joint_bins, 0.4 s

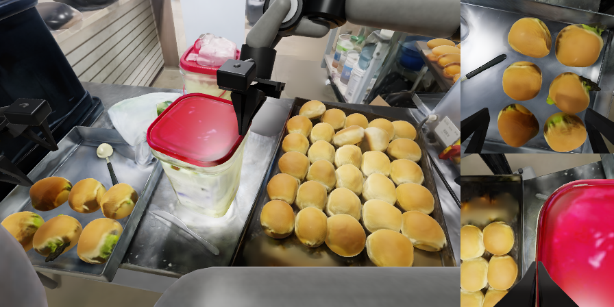R joints -81 34 -66 -98 23 -12 -93, 383 39 238, -43 17 -89, 38 92 -1, 2. L joints -79 94 -81 -89 23 -19 -76, 353 425 181, 0 -34 -94, -100 -4 1, 87. Torso joints 710. Base. Camera 65 61 500, 70 0 -71, 0 -100 0

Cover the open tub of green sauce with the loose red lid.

122 127 119 135 132 121 133 44 128 128 128 128 128 128 128 250 128 128 128 128
